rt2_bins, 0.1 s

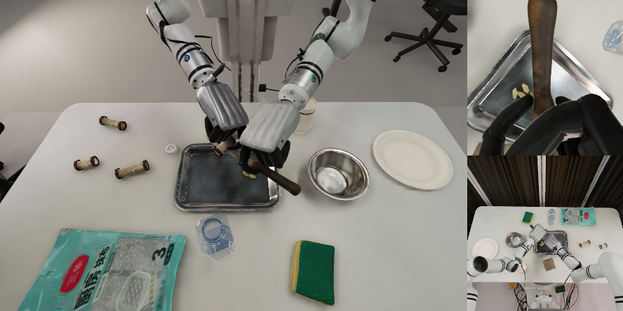R 450 -43 89, 0 12 -99, 64 77 9, 19, tips -32 95 115, -51 112 136, -39 71 78, -49 76 61, -64 78 50. L 516 39 99, 15 -22 -96, 68 -68 26, 23, tips 20 95 120, 42 117 141, 33 73 79, 47 77 69, 61 81 58. Camera 719 7 469, -53 -6 -84, -5 100 -4

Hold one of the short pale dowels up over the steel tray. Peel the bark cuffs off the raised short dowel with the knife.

0 128 128 128 128 128 128 255 128 128 128 128 128 128 128 128 128 128 128 128 128 128 128 130 126 128 128 128 128 255 128 128 128 128 128 128 128 128 128 128 128 128 128 128 128
